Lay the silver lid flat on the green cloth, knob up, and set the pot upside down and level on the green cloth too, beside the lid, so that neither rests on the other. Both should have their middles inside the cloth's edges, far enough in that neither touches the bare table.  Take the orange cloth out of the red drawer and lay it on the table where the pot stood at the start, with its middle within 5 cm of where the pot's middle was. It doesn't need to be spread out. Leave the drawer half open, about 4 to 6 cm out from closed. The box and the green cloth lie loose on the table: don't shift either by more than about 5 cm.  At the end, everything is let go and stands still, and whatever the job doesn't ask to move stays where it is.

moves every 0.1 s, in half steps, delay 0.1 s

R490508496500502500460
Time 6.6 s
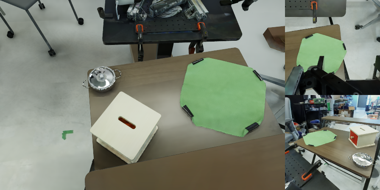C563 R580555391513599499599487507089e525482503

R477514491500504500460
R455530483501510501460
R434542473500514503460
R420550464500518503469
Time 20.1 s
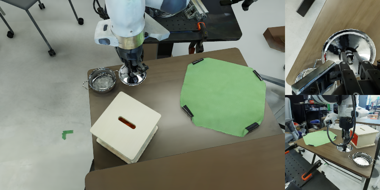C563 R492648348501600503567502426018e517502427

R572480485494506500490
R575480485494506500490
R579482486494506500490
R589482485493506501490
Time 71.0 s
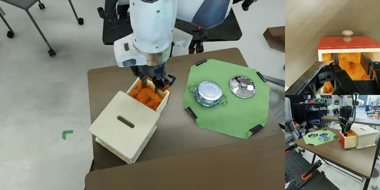C563 R507640329502600502584499446045e535508421

R493550487
R493548487
R494546486
R493544484
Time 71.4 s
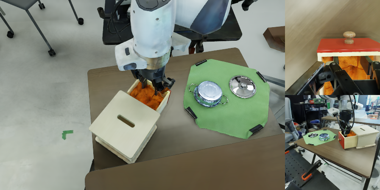C563 R507644330502600502584499446045e535510420

R492546483497498506500
R489546483497498506500
R489546483497498506500
R487546484497498506500
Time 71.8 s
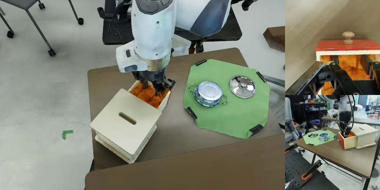C563 R508646330503600502584499446045e535510419

R489546486497498506500
R489546486497498506460
R487546487497498506460
R487546487497498506460
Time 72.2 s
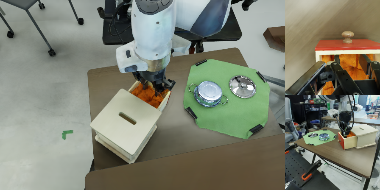C563 R508646329503600502584499446037e535510419

R490546487497498506468
R490546487497498506469
R490546487497498506469
R490546487497498506469
R490546487497498506490
R490546487497498506490
R490546487497498506490
R490546487497498506490
R490546487497498506490
R490546487497498506490
R490546487497498506490
R490546487497498506490
R490546487497498506490
R490546487497498506490
R490546487497498506490
R490546487497500506490
R490524487497500506490
R490500487497498506490
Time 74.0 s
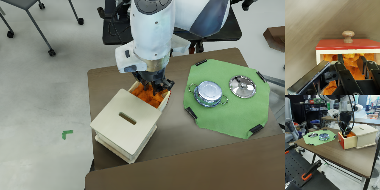C563 R507646329503600502584499447030e535510419

R490488487497498506490
R490478490497498506490
R490466493497498506490
R492460497500498506490
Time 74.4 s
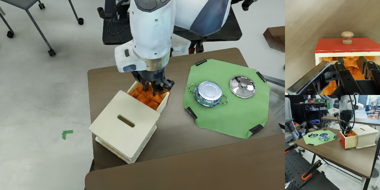C563 R507644328503600501584498446030e535510420

R493446501501498507490
R494434506503498506490
R494424506503500506490
R496420507503502506490
